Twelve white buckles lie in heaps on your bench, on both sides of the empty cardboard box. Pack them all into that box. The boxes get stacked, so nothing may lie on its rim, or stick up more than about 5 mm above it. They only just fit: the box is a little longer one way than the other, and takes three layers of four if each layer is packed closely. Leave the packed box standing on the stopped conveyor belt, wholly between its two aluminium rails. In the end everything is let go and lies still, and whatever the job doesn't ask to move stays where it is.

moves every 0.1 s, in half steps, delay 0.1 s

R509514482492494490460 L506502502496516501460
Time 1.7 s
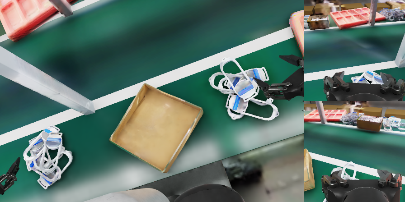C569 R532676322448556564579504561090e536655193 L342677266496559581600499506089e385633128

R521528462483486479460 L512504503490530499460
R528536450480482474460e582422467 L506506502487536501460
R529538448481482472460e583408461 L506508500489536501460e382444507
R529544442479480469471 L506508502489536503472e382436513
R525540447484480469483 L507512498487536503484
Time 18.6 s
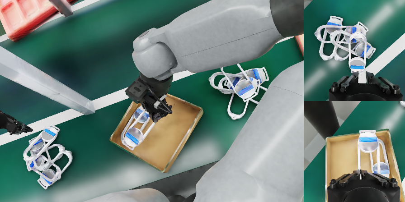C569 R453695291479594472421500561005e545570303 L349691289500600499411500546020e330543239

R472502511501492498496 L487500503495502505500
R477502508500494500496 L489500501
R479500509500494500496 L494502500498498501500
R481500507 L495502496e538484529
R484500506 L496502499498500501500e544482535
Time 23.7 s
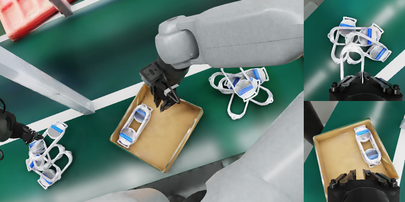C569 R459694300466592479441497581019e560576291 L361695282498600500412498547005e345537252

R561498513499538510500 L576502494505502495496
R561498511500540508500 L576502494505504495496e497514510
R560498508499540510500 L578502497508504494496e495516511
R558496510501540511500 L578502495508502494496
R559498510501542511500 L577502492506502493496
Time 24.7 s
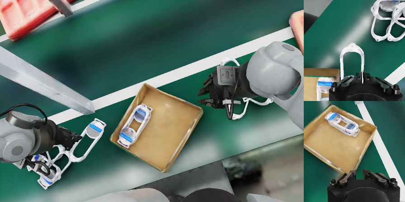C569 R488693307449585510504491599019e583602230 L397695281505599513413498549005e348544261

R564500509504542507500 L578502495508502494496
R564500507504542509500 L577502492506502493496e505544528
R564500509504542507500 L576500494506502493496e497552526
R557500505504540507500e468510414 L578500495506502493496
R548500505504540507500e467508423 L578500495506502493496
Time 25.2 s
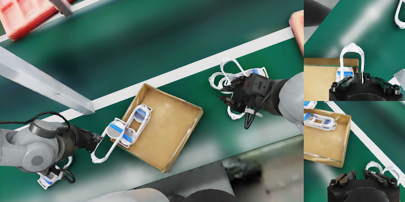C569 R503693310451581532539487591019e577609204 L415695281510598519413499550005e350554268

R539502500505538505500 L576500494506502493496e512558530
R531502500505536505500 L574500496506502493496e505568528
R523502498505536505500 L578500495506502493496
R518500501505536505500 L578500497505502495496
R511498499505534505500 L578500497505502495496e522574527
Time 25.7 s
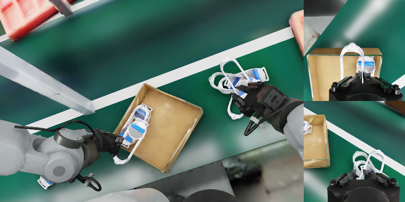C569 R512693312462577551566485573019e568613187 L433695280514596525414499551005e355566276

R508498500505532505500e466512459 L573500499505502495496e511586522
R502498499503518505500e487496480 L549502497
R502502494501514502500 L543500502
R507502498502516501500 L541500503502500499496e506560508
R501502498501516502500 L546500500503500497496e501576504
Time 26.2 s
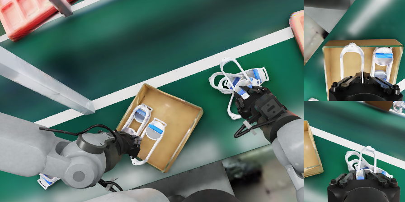C569 R515692313471574561581485557019e561616180 L446695279516595527415499553005e360579281

R500500500501510502500e499490496 L532502496
R500498500501508502500e506482500 L527500501
R501502496502508501500 L522500502502500499496e502540501
R499502498502508501500 L520500501e497546497
R499502498500506500500e508486502 L519502497
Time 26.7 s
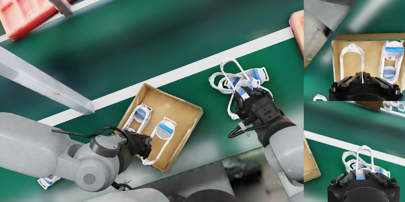C569 R516692313477573565586484549019e560616177 L453695279517594529415499553005e362590282

R498500499500504500500e516480509 L516500502
R497502497500502500500 L514500502
R497502497 L512500501e501520498
R499500498500504500500e512482508 L512500501e501522498
Re518476511 L512500501501498496496
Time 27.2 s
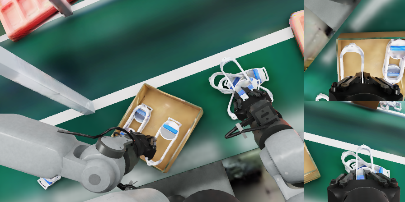C569 R516692313479572566588484545019e561614178 L456695279517594529415499553005e363595282

R497502497 L507500504
hold
hold
hold
R491514516500502500500 L502524501501498496496
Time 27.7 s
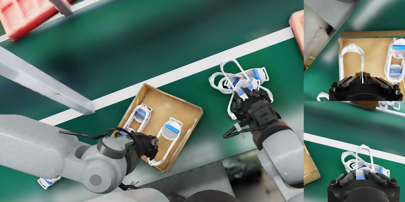C569 R516692313480572566588484544019e563613180 L457695279518594529415500552005e363597281

R481528532 L502546501502496494496
R477534539498502501500 L495562496
R481534540e536526572 L497560497
R485528537e539506569 L496552499
R490530528 L498544499
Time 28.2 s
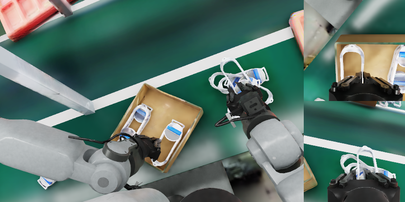C569 R512699320481573566590485542019e566620189 L458706279520593531414502551005e363603281

R492522521 L500532500
R495516517e522492539 L500524500
R499508510500500500481e529476539 L502512501500500500514
R501506502499498498481 L500506500500500500510
R502504499499500498488 L502502501500500500508
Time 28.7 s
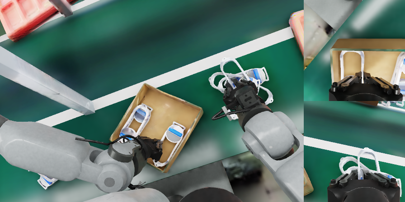C569 R510703324480573566589485543009e572619199 L457712279520593530414502551010e364607280

Re519474522 L502500501e507492504
R501482498e523462521 L499476496e502480507
R499464496 L493454494
R496464499 L493454494500496500500
R494478500502498501496e517464519 L493468496
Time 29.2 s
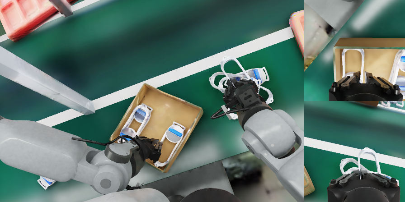C569 R510699324481573565589485543005e575614203 L457707278519593530414501550014e364603281

R492490498e523460529 L495478496498496501500
R495494496 L492482498
R493494496 L496484499
R496492499e514472525 L494486498500498500500
R496492499e519466530 L496488499
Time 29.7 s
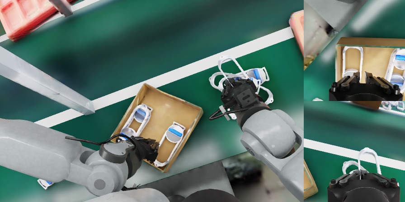C569 R509696323480573565589485544005e578609206 L455703277518594530412501548014e363601281

R494494498 L496488499
R494494498498498501496 L496488499500496500500
R498496499e509476519 L496492501
Re509478519 L498496499
hold
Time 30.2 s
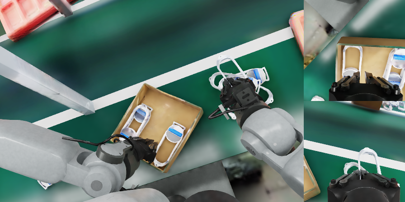C569 R508695323479573565588486545005e580604210 L455700277517594530412501547014e362600281

hold
hold
hold
hold
hold
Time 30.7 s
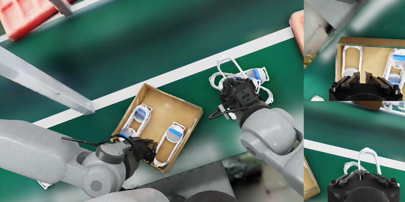C569 R508695323479574564588486545005e581602211 L455700277517594530411501546014e361600280

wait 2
R481496495500498500496 L480480499497494503506
R464492488500496500496 L457460497495488505506
R451494482499492502496 L446460500495484503505
R451496482497490503496e510484538 L440472498495484503500
R453498483497490503496e512480547 L434484498493482504500e456456480
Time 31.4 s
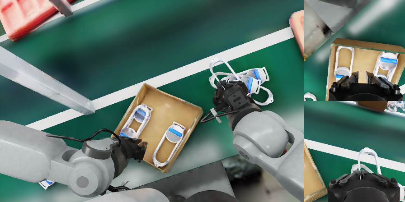C569 R501694320477573564587487547005e582602214 L445694276512595528407500538020e355595278

R451500480498488501496 L431492502493480504500e458454478
R452502478498488501496 L428496505493478504500
R451500480498488501496 L429500501491476504500
R453500483498488501496e506488552 L431500502491476504500
R451500482497486503496e505486557 L431500504491476504500e458470465
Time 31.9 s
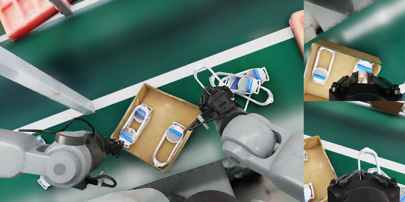C569 R490694316470574560583489555005e583600224 L428693277503597522402499519020e343588271

R451502482497486503496 L429500503491476504500e458468464
R453504481496486501496 L428500505491474504500
R453500483496486501496 L428502505489474503500
R451498482498486501496 L428502505489474501500
R453500483498486501496 L428500507489474501500
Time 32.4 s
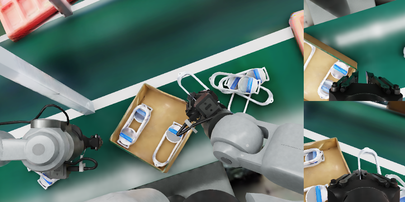C569 R479694312462575554577493564005e584597238 L410693277497599513400497496020e331582260

R451500482498484501496 L428500505489474501500e463480453
R452498485498486501496 L429500507491474502500e467480454
R453500483498486501496 L428502507489474501500
R455500483498484499496 L428502505490474499500
R460504479497480497496e450442615 L426502506490474499500
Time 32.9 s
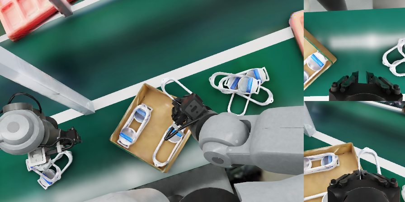C569 R467694308455575548571497570005e579589261 L392692278495600502404496474020e322579247

R464504480496482499496e468474562 L426502504490476499500
R471504486496486501496 L425502508492476500500
R477504492498488499496 L426500506492478500500
R483502493498490499496 L426500504492480498500
R486502492498490501496 L426500506492480498500
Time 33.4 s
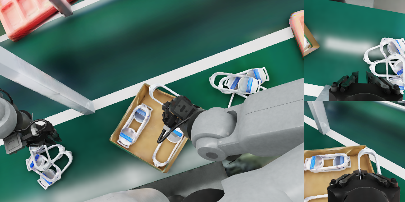C569 R459694304449576540561499579005e572581277 L375692278497600492411494455020e315578234

R490502497498490501496 L428502507492480498500e487492463
R497502503 L453502506496488499500
R499500504 L460502503498492499500
R498500499500496500496 L460502501496494499500
R496502499 L456502502496492499500
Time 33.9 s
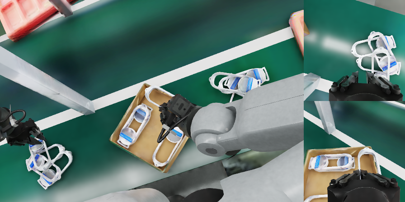C569 R457694303446576536557501582005e571580278 L361692279500599488416493446020e312577226

L468500502498494499500
R499502502500498500496 L475500501498494499500
L479500500
L477502502
L481502501498498501500
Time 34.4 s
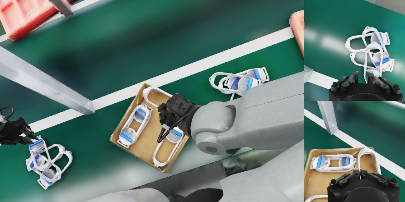C569 R456694303445576535555501583005e571579278 L355692280501599486419493442020e311577222

R502502501498498499496 L483502502
L487502501500498500500
R499500504 L487500501
L487500501498498499500
L487502501e501492502
